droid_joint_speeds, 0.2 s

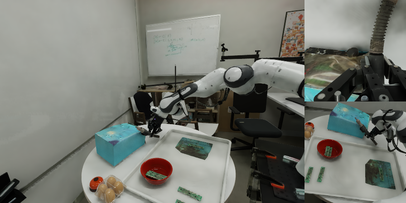R joints -26 75 28 -61 2 150 -96, 832 -64 68, 39 34 -86, -90 32 -28, 25. Camera 302 740 590, 50 -82 -27, -86 -51 -5

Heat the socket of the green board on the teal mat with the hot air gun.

[0.12, -0.50, -0.27, -0.41, -0.11, -0.01, 0.41, 1.00]
